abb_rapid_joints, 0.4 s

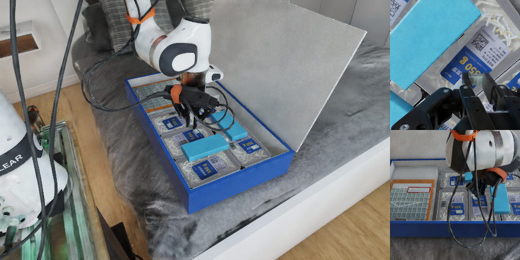R joints 18 43 4 -129 6 166 -31, 423 189 132, -14 4 -99, -72 68 13, 22. Camera 216 -453 682, 24 72 -65, 91 -40 -11
MoveAbsJ [17.5,42.9,4.0,-129.2,5.9,166.3,-31.4], vmax, fine, tool0;
g_MoveTo 22.4;

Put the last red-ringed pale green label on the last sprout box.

MoveAbsJ [6.0,38.5,2.2,-141.0,16.8,173.9,-23.5], vmax, fine, tool0;
g_MoveTo 12.2;
